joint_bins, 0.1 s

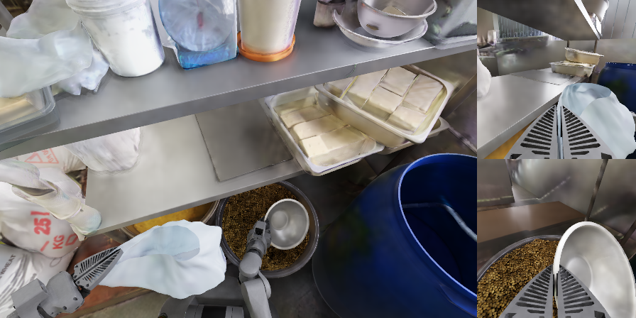R joints -62 -1 -15 -112 15 -42 -37, 574 -209 -303, 79 -25 -56, -25 -97 8, 4. L joints 114 21 -72 -150 -65 26 -51, 325 254 86, 74 -65 -18, -65 -76 6, 6. Camera 196 -115 762, 56 4 -82, 4 -100 -2

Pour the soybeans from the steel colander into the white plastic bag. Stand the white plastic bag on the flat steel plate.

130 126 127 135 127 128 130 0 122 126 136 117 126 128 148 0
